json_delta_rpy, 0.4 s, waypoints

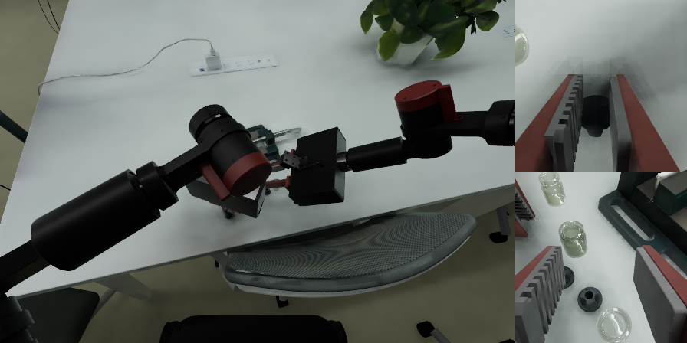R 514 -28 65, 17 76 -63, 98 -21 0, 34. L 455 62 18, 4 0 -100, -34 -94 -1, 12. Camera 249 14 533, 51 -2 -86, 0 -100 2

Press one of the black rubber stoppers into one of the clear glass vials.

{"right": {"position": {"x": -0.1, "y": 2.6, "z": 1.6}, "rotation": {"roll": 0.2, "pitch": 0.1, "yaw": -0.1}, "grip": 0.48}, "left": {"position": {"x": -0.3, "y": 0.0, "z": 16.8}, "rotation": {"roll": -0.1, "pitch": 0.0, "yaw": 0.0}, "grip": 0.11}}
